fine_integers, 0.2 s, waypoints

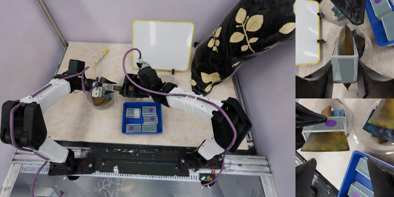R 304 24 171, 56 61 -56, 27 -77 -58, 86. L 339 101 162, 4 -93 -35, -78 19 -60, 34. Camera -123 -47 864, 49 -2 -87, -5 -100 0
30396,2438,17126,-22984,-685,-8551,8619,33885,10065,16164,10047,-20251,14287,3363

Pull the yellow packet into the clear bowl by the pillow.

30295,3522,18784,-22480,-823,-8648,8714,33885,10064,16164,10047,-20251,14287,2334
